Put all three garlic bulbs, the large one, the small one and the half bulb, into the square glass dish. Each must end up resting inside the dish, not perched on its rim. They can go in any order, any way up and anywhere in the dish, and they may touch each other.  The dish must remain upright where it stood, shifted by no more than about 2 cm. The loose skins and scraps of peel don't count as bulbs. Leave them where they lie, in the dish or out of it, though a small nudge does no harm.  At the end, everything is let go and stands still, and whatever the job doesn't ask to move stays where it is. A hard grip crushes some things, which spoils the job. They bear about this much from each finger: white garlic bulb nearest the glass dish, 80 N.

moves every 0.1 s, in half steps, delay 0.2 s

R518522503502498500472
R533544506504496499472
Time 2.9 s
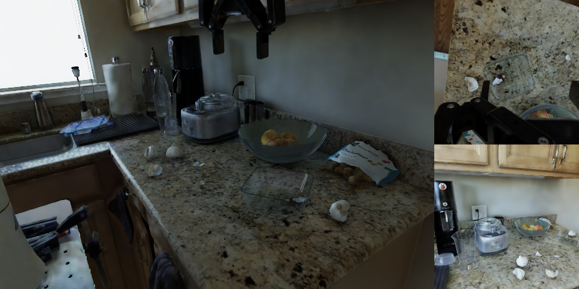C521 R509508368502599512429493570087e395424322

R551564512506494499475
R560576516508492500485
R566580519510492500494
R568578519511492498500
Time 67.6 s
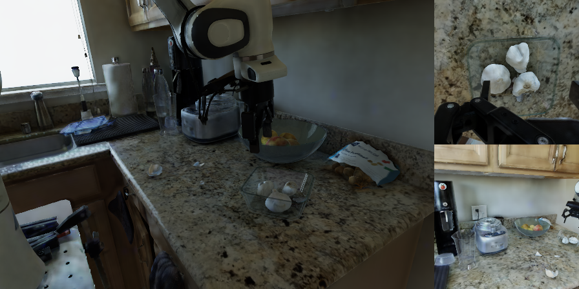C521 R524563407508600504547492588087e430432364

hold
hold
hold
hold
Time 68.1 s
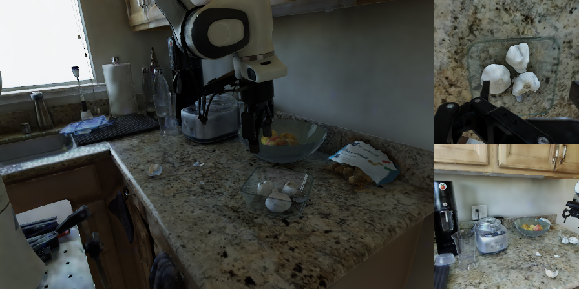C521 R524563407508600504547492588087e430432364

done
